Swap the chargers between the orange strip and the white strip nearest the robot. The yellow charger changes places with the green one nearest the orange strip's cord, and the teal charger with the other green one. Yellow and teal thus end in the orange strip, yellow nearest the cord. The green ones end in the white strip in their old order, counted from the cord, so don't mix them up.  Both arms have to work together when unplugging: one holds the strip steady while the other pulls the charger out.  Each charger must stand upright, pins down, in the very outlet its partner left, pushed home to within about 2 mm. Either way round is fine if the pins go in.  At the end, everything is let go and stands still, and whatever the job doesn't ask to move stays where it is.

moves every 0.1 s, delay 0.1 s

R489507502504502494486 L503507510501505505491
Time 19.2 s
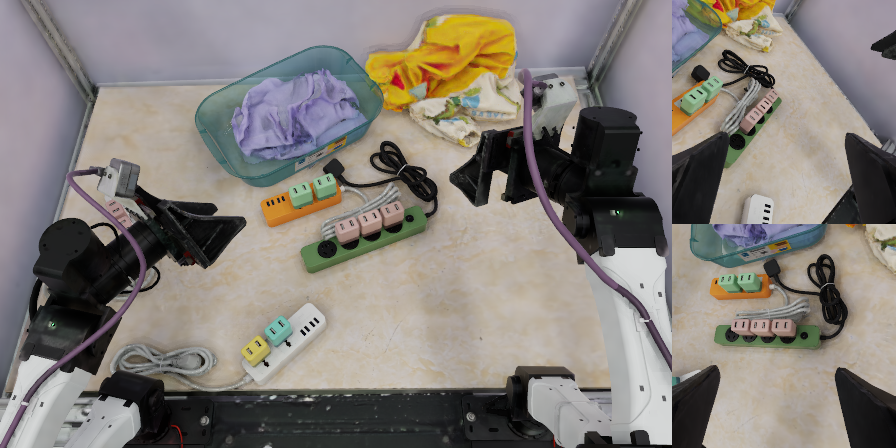C560 R542665366448542575585530542087 L453664351569502572562447442087

R478514505508504487486 L506514521502511511491
R468520508511506484475 L507520532502515515485
R469516514514509483485 L508516536505517515491
R479510521516514486489 L509501531511517513493
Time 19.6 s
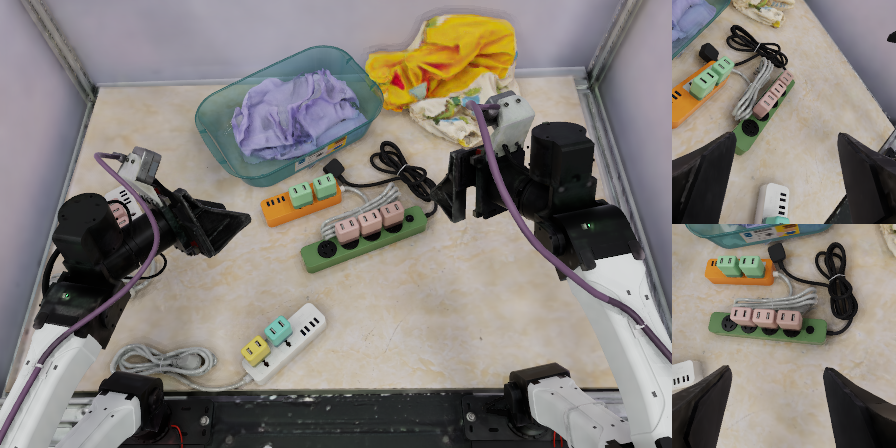C560 R534672364449546572586522547069 L454673357572513568563447444076

R481507525516515487486 L510492529515517512491
R479508526515515489487 L511488530517517511492
R475510526515514489491 L511494534515516512495
R483504522512512493500 L508495525512512509500
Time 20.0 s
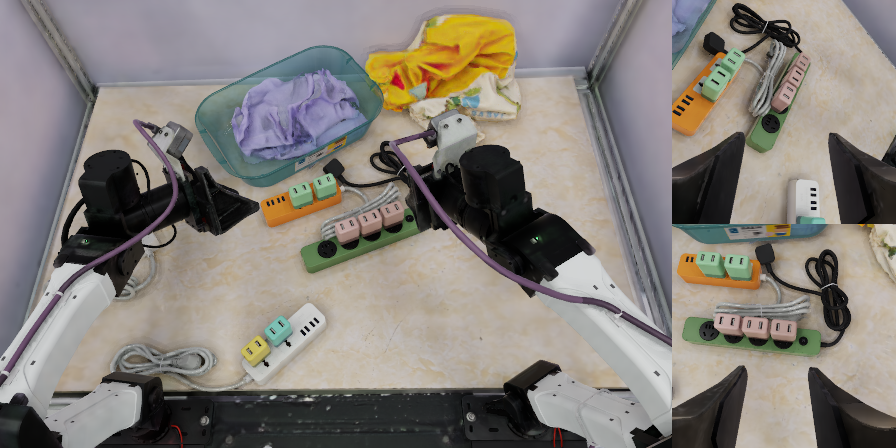C560 R522680366460547579589500545046 L457681369579526556561454435063

R482503520512512494488 L510498524511512510492
R480502520513511494488 L513499523509513510492
R472507520514510493491 L516504529508514512494
R476507515511508495500 L514505521506512510500
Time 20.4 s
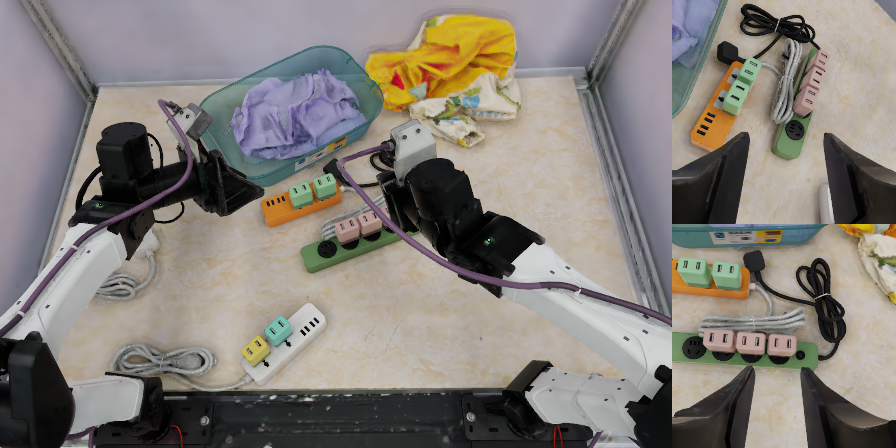C560 R514686370469545584591488540035 L458684378581531551559463428055

R478506516511508494489 L517508515504512510493
R477502516512509494489 L520507515504512511493
R469505517512508493492 L524508521505512513495
R473502513510506495500 L519507517504510511500
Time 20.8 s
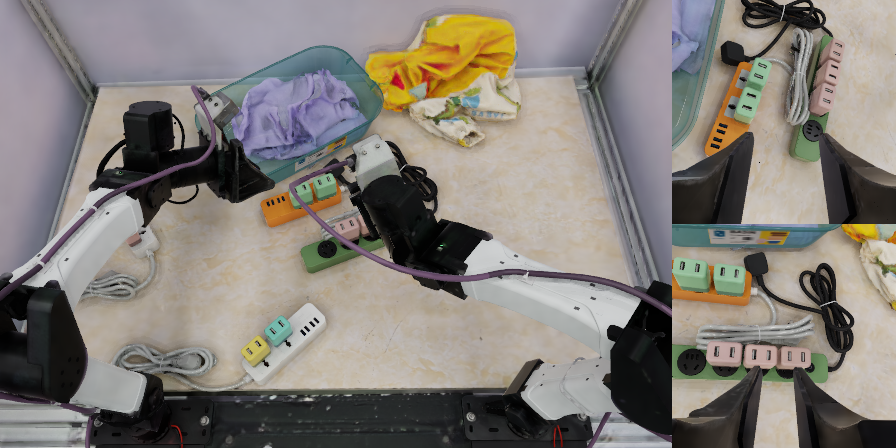C560 R506694372476544587590477536024 L463690385582539542555469422049

R473496516511507496488 L517511514503508512493
R470488518513507498488 L517511514502508513493
R461489520514507497491 L523511518503509514495
R469491516512506497500 L519508514503508511500
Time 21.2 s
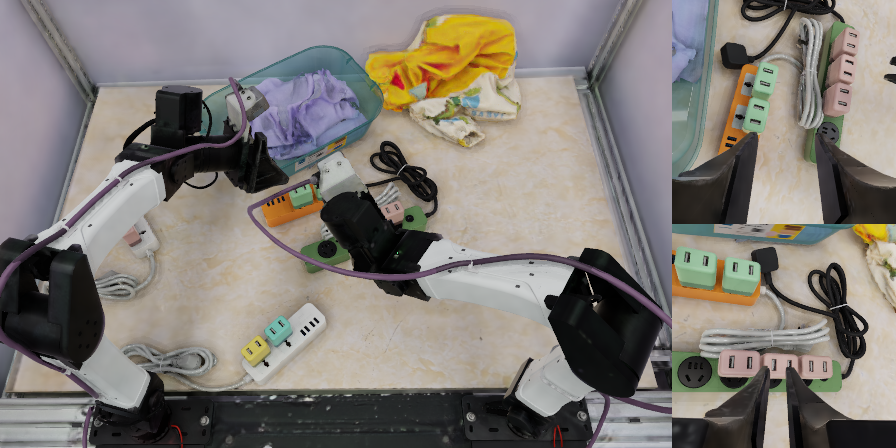C560 R497701374483543589588466533013 L469695390580548536552475418042

R471494515511506496487 L517511510502507512500
R470493515512507495487 L516511510502507513500
R461495517513507495494 L522510514502508515500
R468495513511505496500 L519508510502507512500
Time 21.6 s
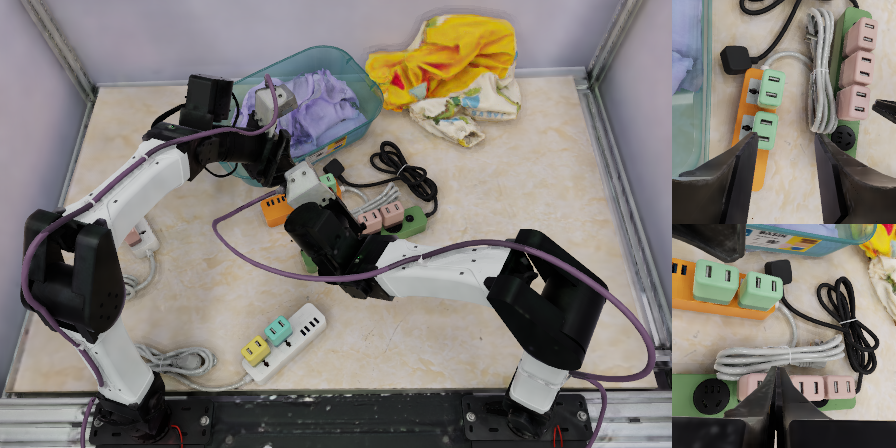C560 R488706377488539591585457529000 L474700395576557531548481415042

R471498511510506494500 L516510506501507513500
R471496513510507493500 L512510505500507515500
R462496515512507492500 L515509510501507516500
R470497511509505493500 L513506506501506512500
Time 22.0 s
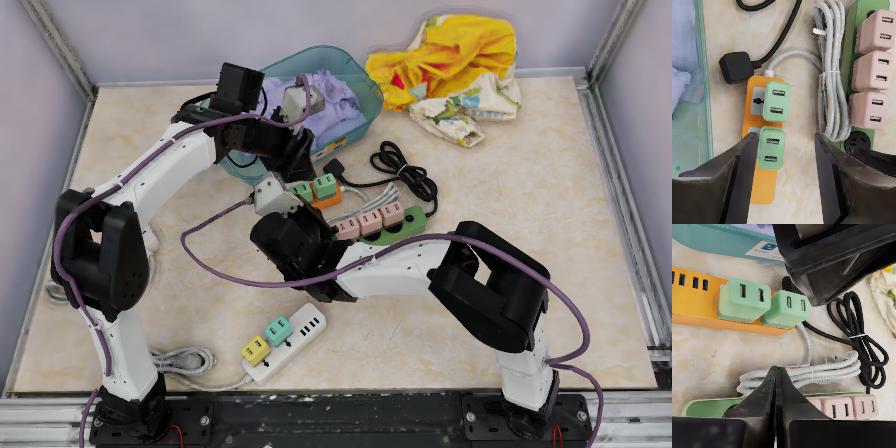C560 R478711380494535594581447525000 L480704398570566526545487412042

R477500507509505491500 L510510501500506513500
R481496508509506491500 L506509500499506514500
R478492510509507492500 L507504505501506513500
R478495508508506492500 L508504503501506512500
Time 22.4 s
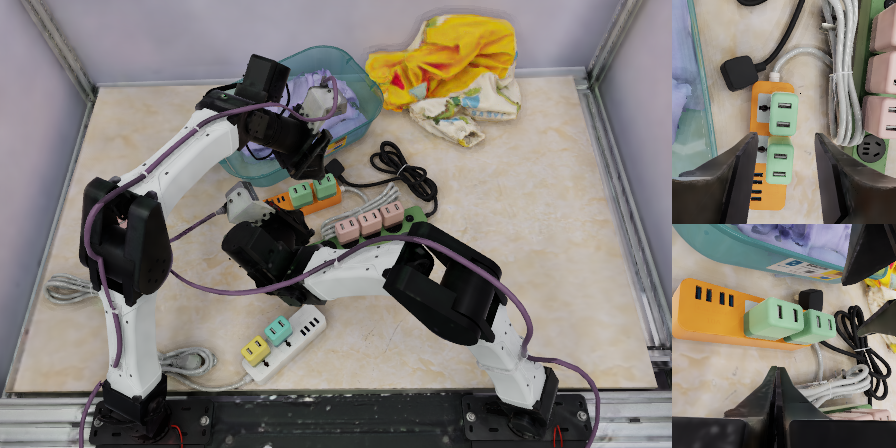C560 R470716382498531595575437522000 L483708401563574522542491410042

R486494504507505494500 L504504497500505510500
R492494504506505494500 L502504497500504508500
R495494505505505495500 L502504498500504507500
R494494507505504497500 L503504499501503506500
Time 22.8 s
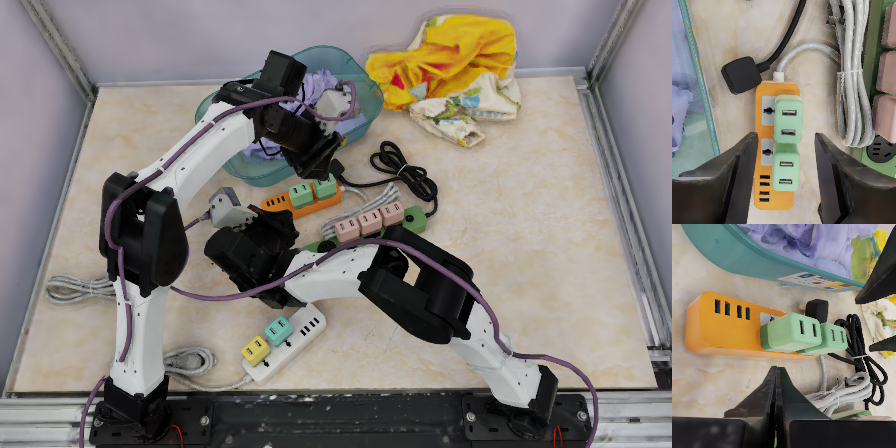C560 R466719383502528596570431518000 L484711401557580520540495408042

R494495506505504497500 L504504500501504505500
R495496506505504497500 L505503499501504505500
R493495507505504498500 L505502500501504504500
R493493507505504500500 L505501500501503504500
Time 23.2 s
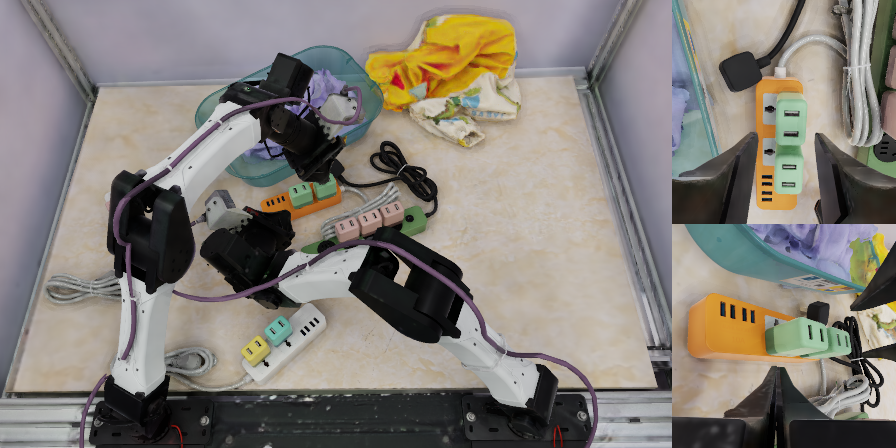C560 R464721385504526596566427517000 L484714402553583519539496408042

R495490505504504501500 L505499499501503502500
R497488504504504502500 L505496498501503502500
R498487504504503502500 L505494499502503501500
R499489503504503502500 L505493499
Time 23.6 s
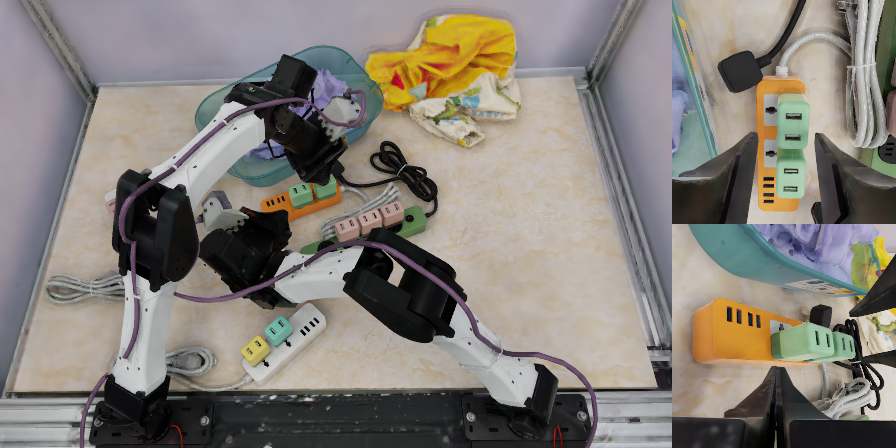C560 R463722385505526597566426516000 L484715402551584518538497408042

R499489503504503502500 L505494499
R498490503503503502500 L505495499
R498492502502502502500 L503497499
R499497501
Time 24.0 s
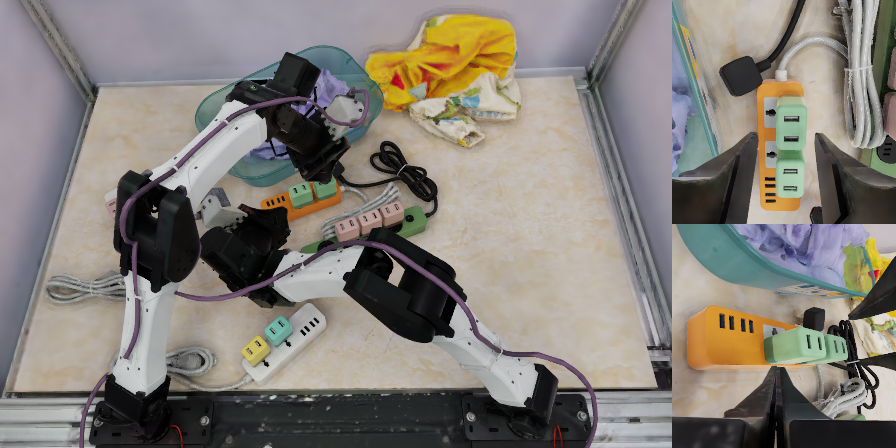C560 R463720386506524597566426514000 L485714402551584519537498407042

hold
R501503499
R501503499
R501503499
R501503499
R501503499
R501503499
R501503499
R501503499
R495506510
R489509520500498499500
R488508521
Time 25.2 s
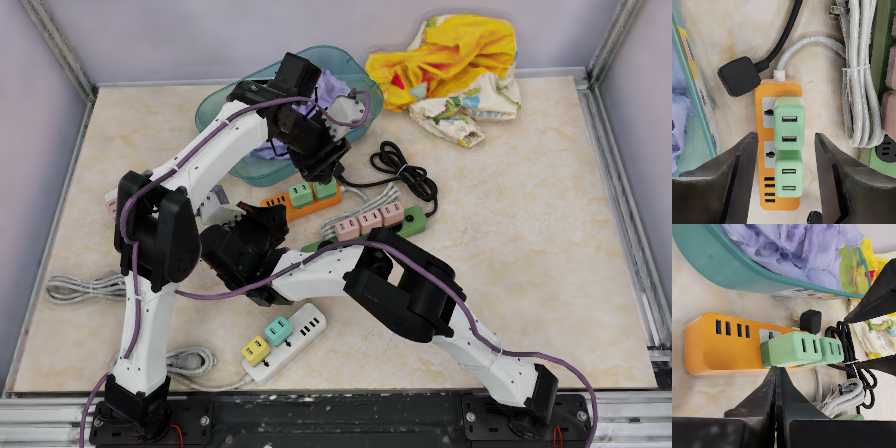C560 R462719386507522597567427512000 L486714401551584518536499407042

R489509519501498501500 L501509500
R494506517501499503500 L502516500
R494500515502500505500 L502518500
R494501511501499505500 L502522499
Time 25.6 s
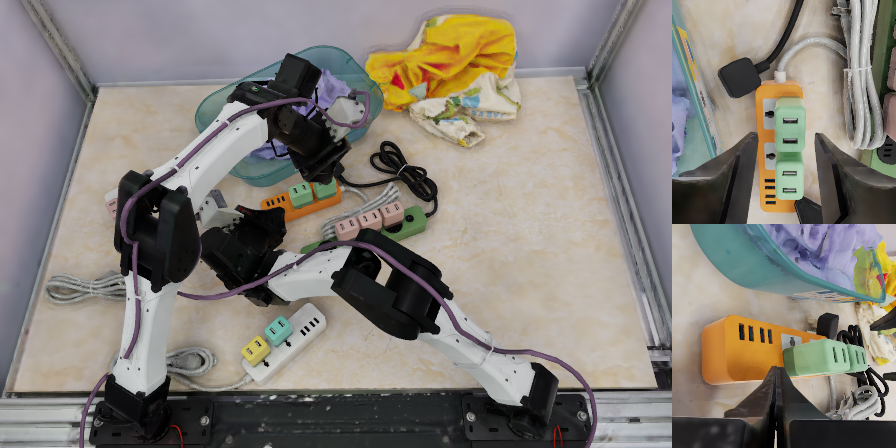C560 R461725389507523597564424513000 L486714402551584519536499407042

R495501509501499504500 L503520500
R495500508501499504500 L503518501
R496499508501499503500 L503513501
R497502507500499502500 L503511501
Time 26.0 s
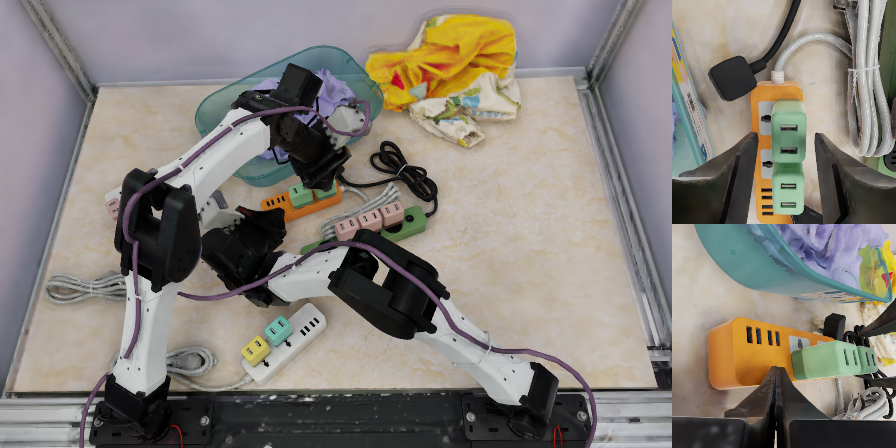C560 R461728390507522597565425512000 L486719401550584518536498407042

R498503507499499501500 L502511500
R500506507498498500500 L502513498
R500508506498498500500 L501514498
R501510506497498499500 L501512498
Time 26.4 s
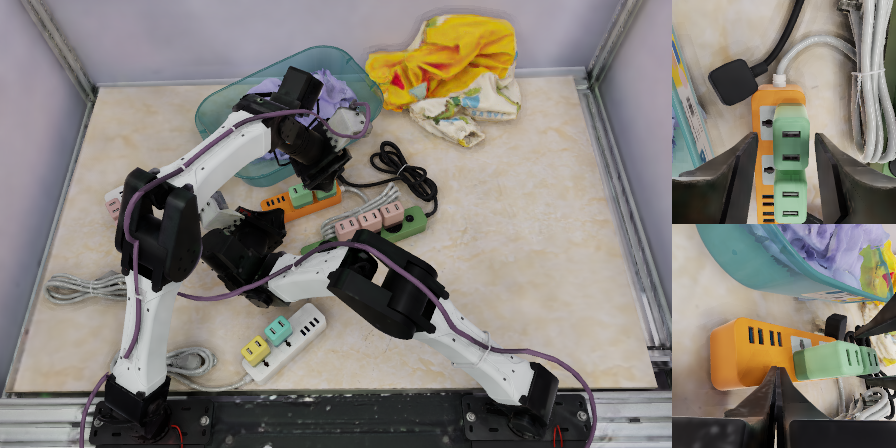C560 R461728390507522597565425512000 L486721402551584518536499407042

R501510506497498499500 L502509499
R501510506497498499500 L502508499
R501510506497498499500 L502507499
R501510506497498499500 L501507498
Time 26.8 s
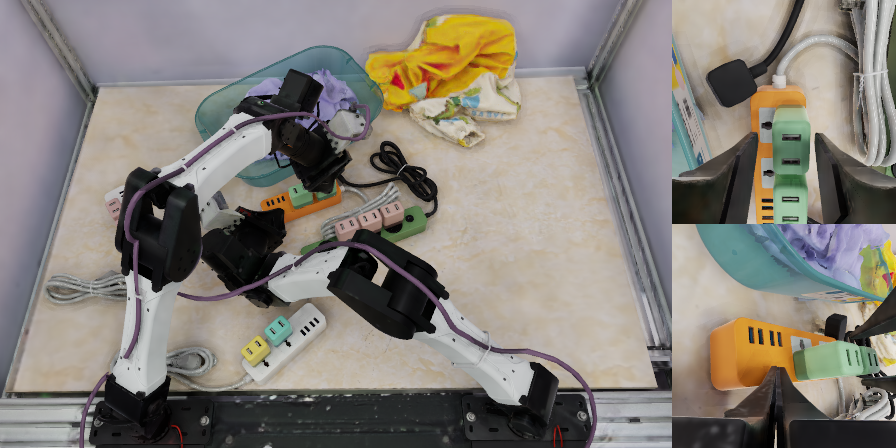C560 R461728390507522597565425512000 L486722402551584519536499407042

R501509506497498499500 L501507498
R501509505 L501506497
R501509504 L501503498
R501509502
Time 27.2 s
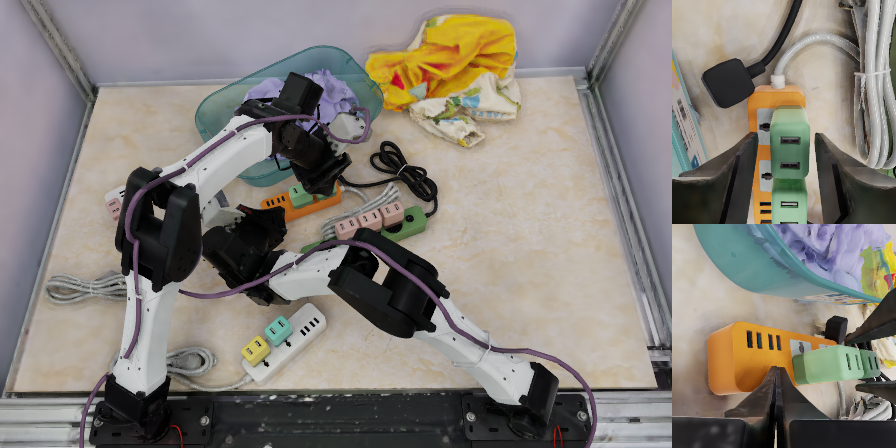C560 R461728391507523597566426513000 L486724401551584518536499407042

R501509501
R501509500
R501509500
R501508500
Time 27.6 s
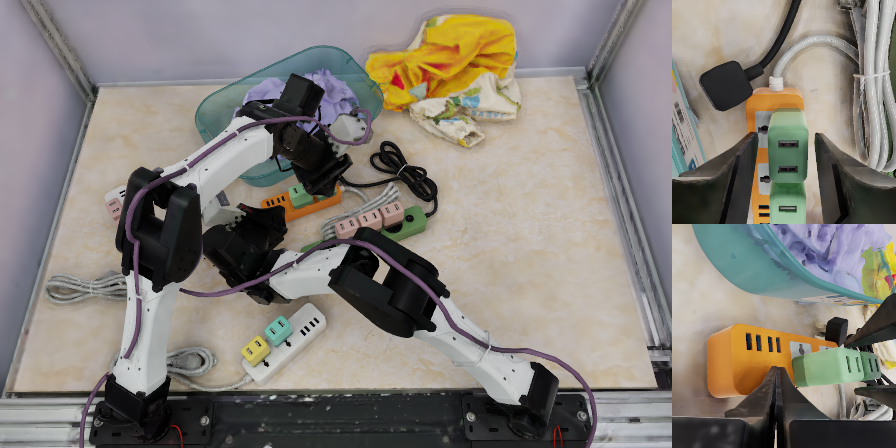C560 R461728392507523597566426513000 L486724401551584518536499407042

R501508500
R501508499
R501508499
R501508499
R501508499
R503511499498499497500 L500499500500500500491
R504514498497498497500 L500498500500500500491
R504514498497498497500 L500498500500500500460
R504514498497498497500 L500498500500500500466
R505514498497498496500 L500499501500500500474
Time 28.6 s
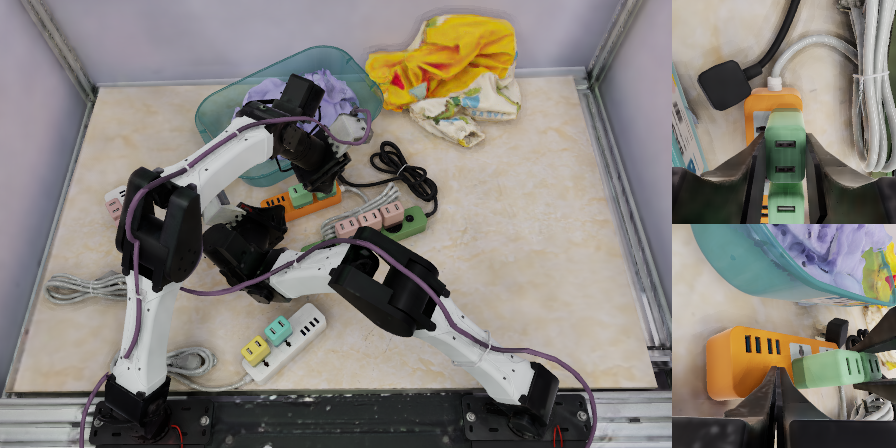C560 R461728392506523597566426513000 L486724401551584518536498407026

R504514498497498496500 L500499500500500500474
R504514498497498496500 L500498501500500500474
R504514498497499496500 L498500498497500504490
R504514498497499497500 L497501496495500508490
R504514498497499497500 L497500496494500511490
R504514497497499497500 L497499496494500512490
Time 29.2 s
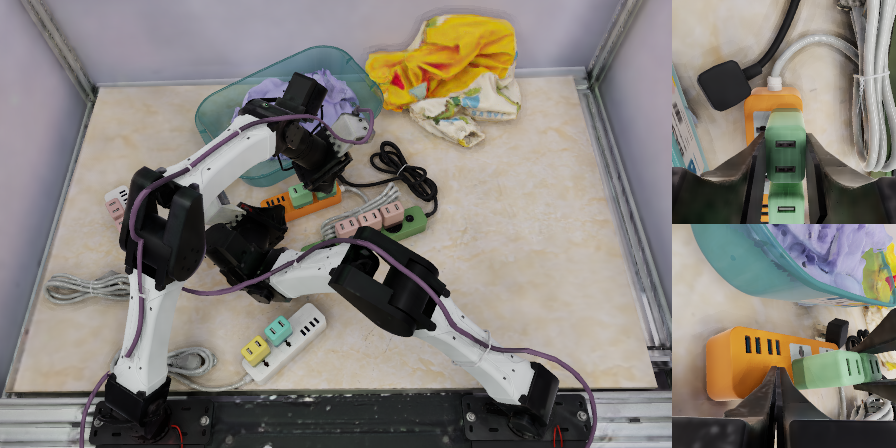C560 R461728392506523597566426513000 L487725401548586517536498407026

R504514497497498497500 L499497496494500511490
R504514498497499497500 L500495497495500511490
R504514498497499497500 L501490498497500507490
R504514497497498496500 L502485499499501503490
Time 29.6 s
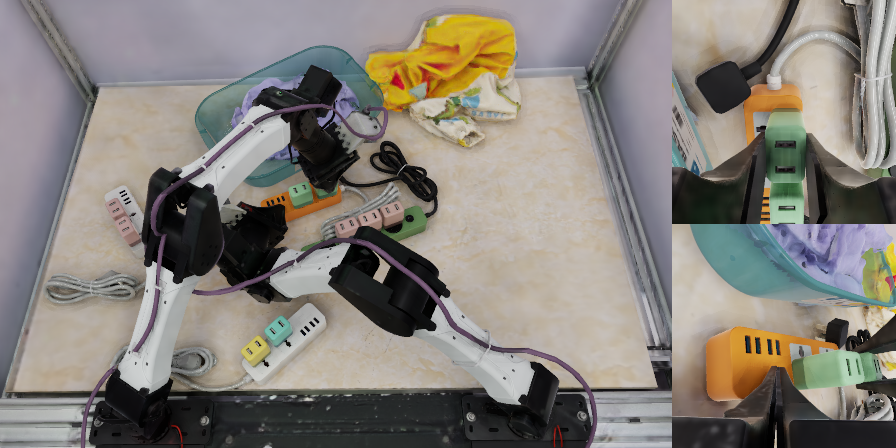C560 R461728392506523597566426513000 L487724402540591513536498407026

R503514496497498496500 L500477497500501499490
R503514495497498496500 L500469496501501497490
R503514495497498496500 L500470496501501496490
R503514495497498496500 L500464497502501495490
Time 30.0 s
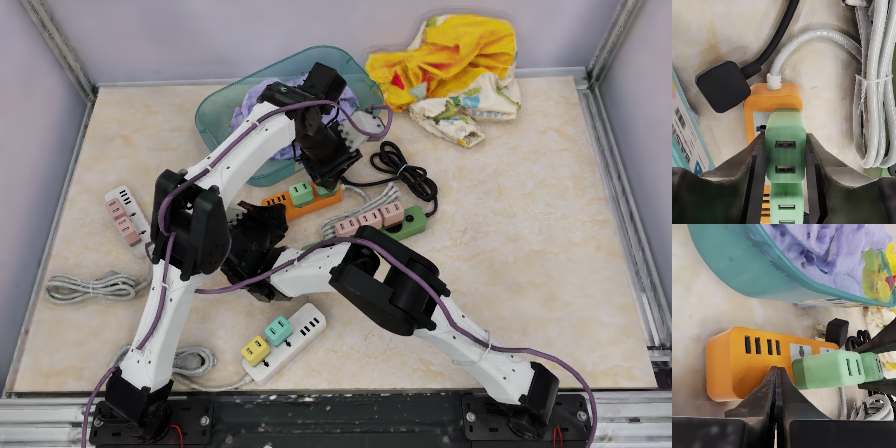C560 R461728393506523597566426513000 L488724402538592512536497407027

R504514495497498496500 L500461498503501494490
R504515495497498496500 L499457498503500494490
R504515495497498496500 L499456498503500493490
R504515495497498496500 L499453498504500493490
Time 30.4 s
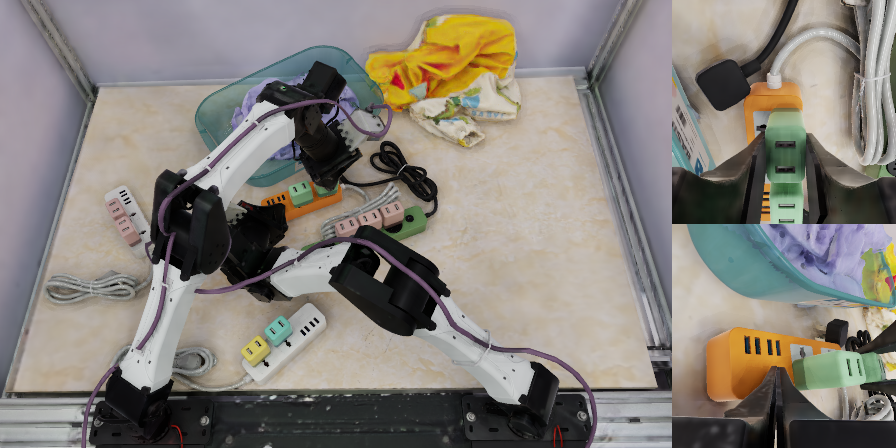C560 R461728393506523597566426513000 L488723402538592512536497407027

R504514495497499496500 L499453499504500493490
R504514495497499496500 L499458499504500493490
R504514495497499496500 L499463500503500493490
R504514495497499496500 L498470499502500494490
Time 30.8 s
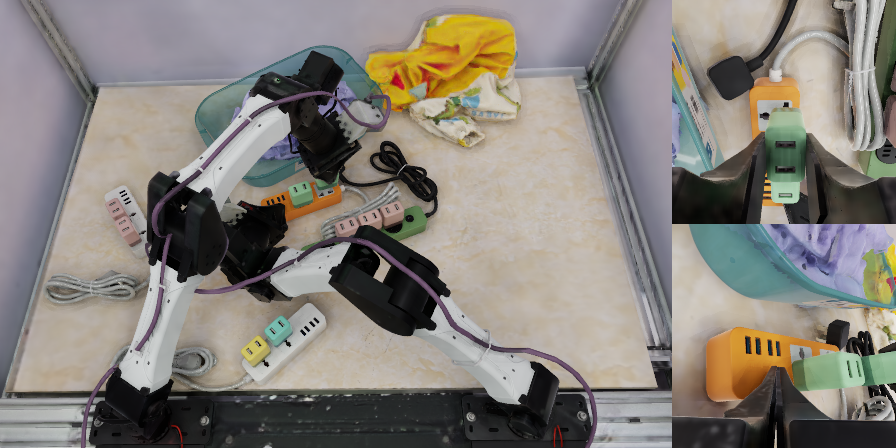C560 R461728393506523597566426513000 L488717402540591514536498407027

R504514495497499496500 L499472499502500495490
R504514495497499496500 L499473500503500495490
R504514495497499496500 L499473501503500495490
R504514495497499496500 L500475501503500495490
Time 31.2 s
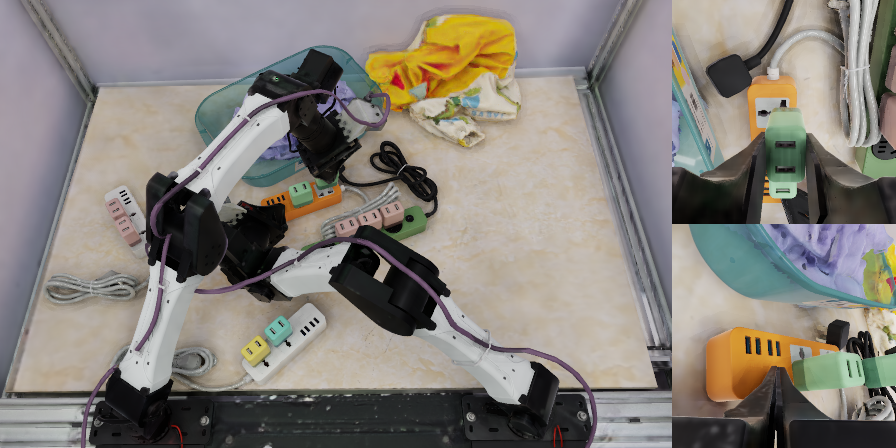C560 R461728393506523597566426513000 L488716401541590513536498407027

R504514495497499496500 L499475501503500495490
R504514495497499496500 L500476501503500495490
R504514495497499496500 L499481502502500496490
R504514495497499496500 L500490501
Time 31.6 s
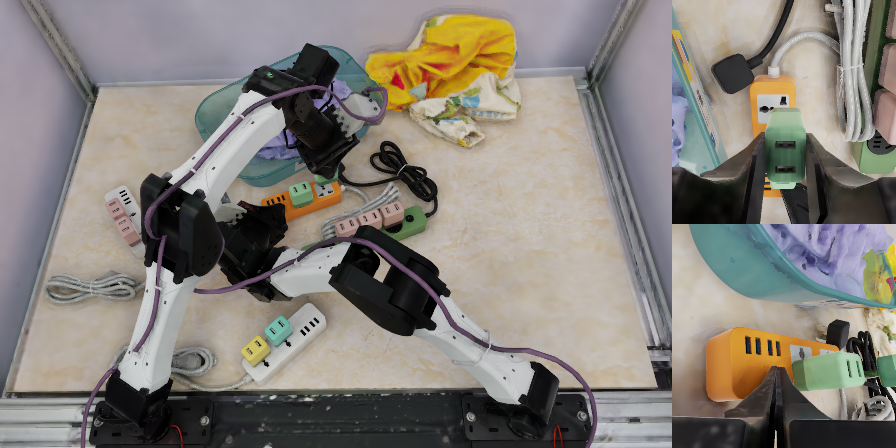C560 R461728393506523597566426513000 L488710401544589515535498407026

R504514495497499496500
R504514495497499496500 L500509498
R504514495497499496500 L500510498
R504514495497499496500 L500509499
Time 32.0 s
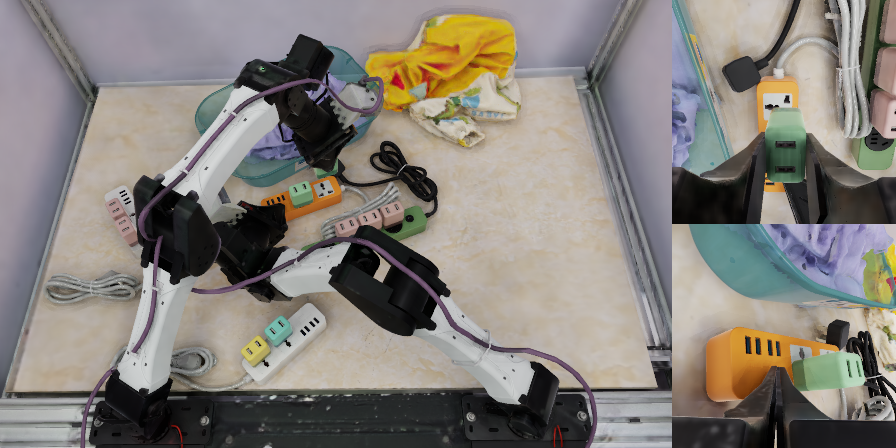C560 R461728393506523597566426513000 L488707402546587517536499407026

R504514495497499496500 L500509499
R504514495497499496500 L500509500
R504514495497499496500 L500509500
R505514495497499496500 L500509500
R504514495497499496500 L500508500
R504514495497499496500 L500508500
R502493497499499498500 L498496500502499494490
R500472500500500500500 L496483500505499486490
R501458497 L493471500508498481490
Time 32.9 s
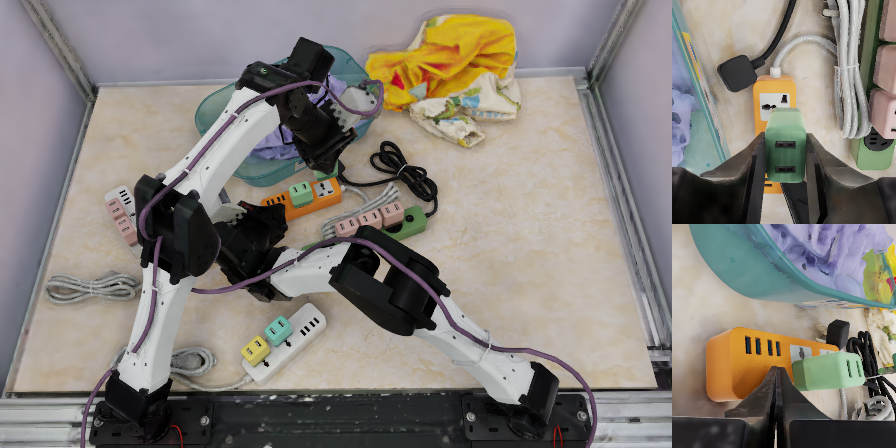C560 R461728393506523597566426513000 L487711400545588513535496407026

R501444494 L493445508516497476490
R502431490 L493433513519496475490
R500431491504502505500 L498444512516497480490
R506430482504499511500 L498453509515499480490
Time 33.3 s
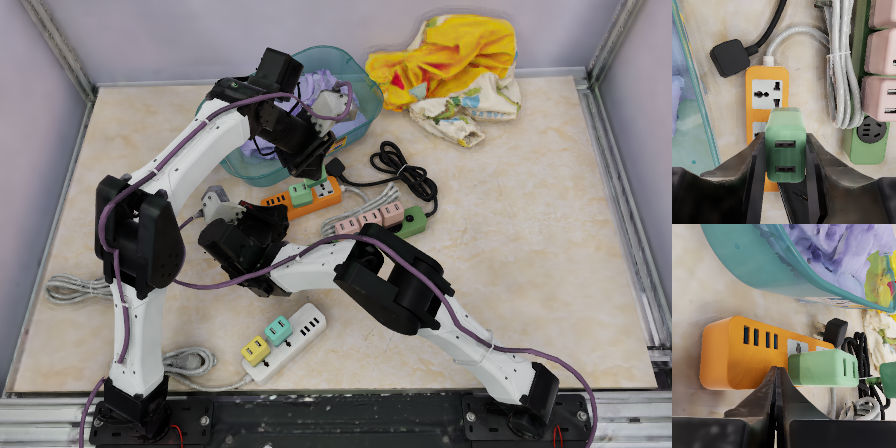C560 R462727392505530595559422521000 L482706398557580518538494408027

R512431473503496517500 L494461505514499479490
R518437468503494518500 L489465500512499480490
R520440465502495521500 L483458500515498478490
R517445463502495523500 L482451502518498477490
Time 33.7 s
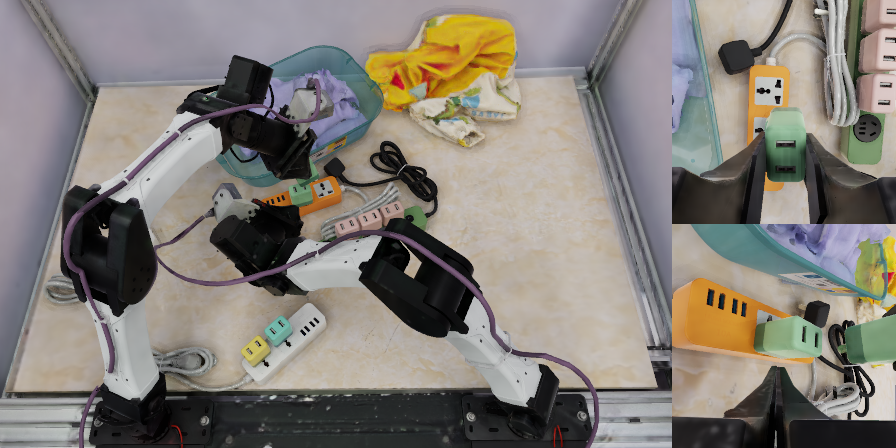C560 R468722387502534594560425526000 L478704397566572522540492409027

R516451460501495524500 L481455497519499476490
R516452459500496525500 L480460490519499476490
R516452460499497527500 L478465486519499476490
R515454464499498526500 L480469484519500478490
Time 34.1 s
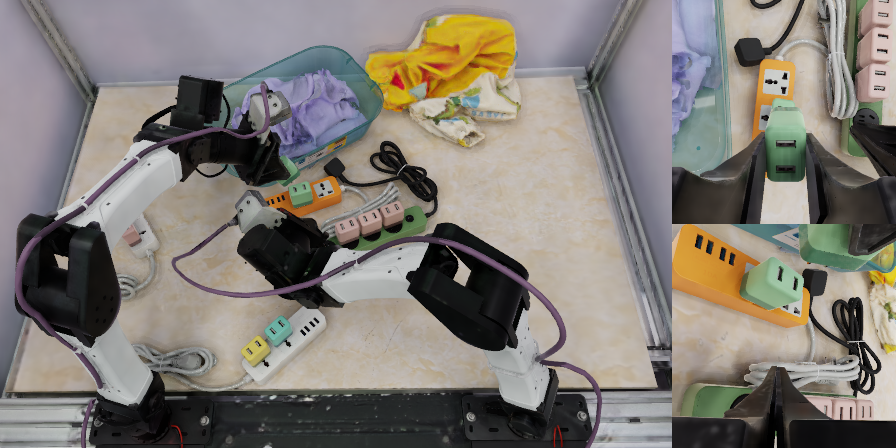C560 R477717377493540591567434535000 L469700394576557532543492410027

R516459466498499524500 L484473481519500479490
R514463469498500522500 L488477478519500481490
R514467469497500521500 L489484473518500482490
R510470475499500518500 L493480481517500486490
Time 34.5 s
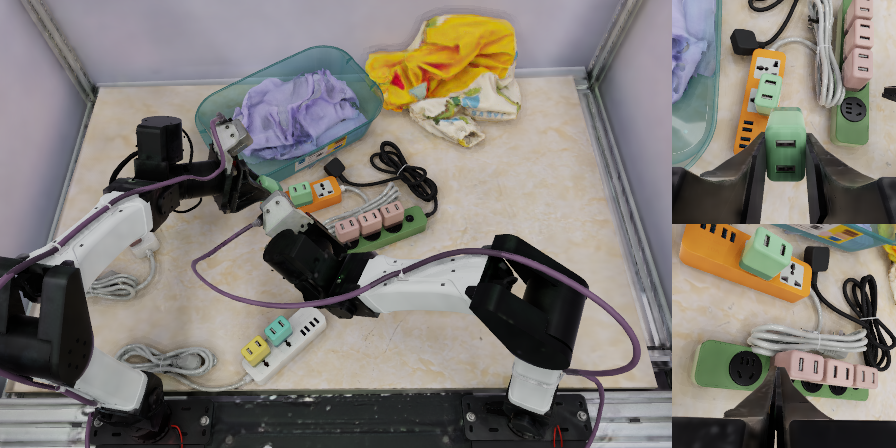C560 R484711367483546587577451541000 L460702384583539539546491412026

R510471477499500518500 L495485484517500488490
R509471478499500518500 L498490484516500489490
R512472477497500519500 L496502476515499489490
R508471481499500517500 L497499482513499491490
